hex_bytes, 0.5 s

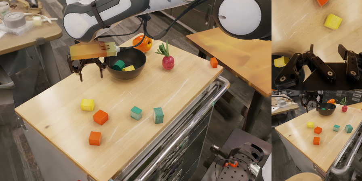R -156 595 746, 0 100 -2, -96 -1 -27, 66. Camera 686, 0 66 75, 100 0 0

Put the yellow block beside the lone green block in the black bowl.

9898F5897805804A713F1
